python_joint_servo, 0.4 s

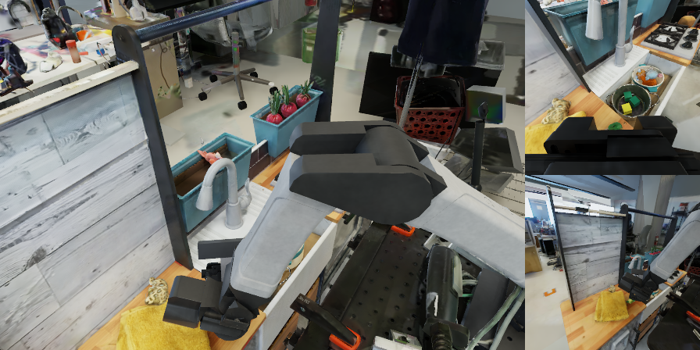R joints 33 149 81 -5 52 71, 430 153 151, 58 -56 -59, -71 -70 -4, 19. Camera 132 436 777, 47 -63 -61, -80 -60 0
arm.servo_j([0.579, 2.597, 1.414, -0.087, 0.908, 1.247])
arm.gripper.move(0.019)

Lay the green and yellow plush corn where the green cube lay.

arm.servo_j([0.572, 2.623, 1.461, -0.084, 0.919, 1.259])
arm.gripper.move(0.000)
